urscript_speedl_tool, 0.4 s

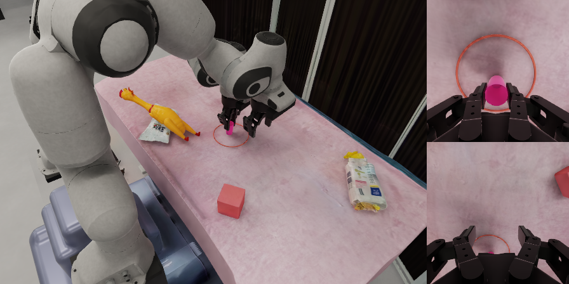R 148 652 728, 4 99 13, -77 11 -63, 62. L 62 790 907, -2 100 -1, -66 -2 -75, 28. Camera 843, 0 70 71, 100 0 0

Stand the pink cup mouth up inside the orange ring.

speedl(in_tool([0.008, 0.001, 0.005, -0.12, 0.13, 0.13]), a=5) # right
rq_move(70) # right
speedl(in_tool([0.000, -0.001, -0.001, 0.00, 0.00, 0.00]), a=5) # left
rq_move(254) # left
